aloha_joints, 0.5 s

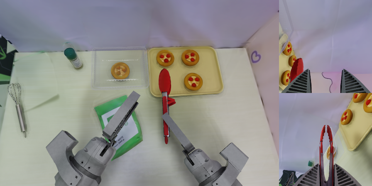R joints -114 1 4 -144 78 -38 -15, 432 -62 124, 85 46 -27, -9 -39 -92, 26. L joints 102 2 -10 -133 -108 43 16, 467 43 216, 79 -61 0, 0 0 100, 63. Camera 361 58 625, 30 -7 -95, -6 -100 6
[1.788, 0.041, -0.182, -2.324, -1.890, 0.743, 0.271, 0.52, -1.998, 0.015, 0.075, -2.505, 1.359, -0.657, -0.263, 0.21]

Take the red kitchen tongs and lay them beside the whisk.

[1.788, 0.041, -0.182, -2.324, -1.890, 0.743, 0.271, 0.53, -1.847, 0.018, 0.051, -2.378, 1.701, -0.684, -0.238, 0.00]
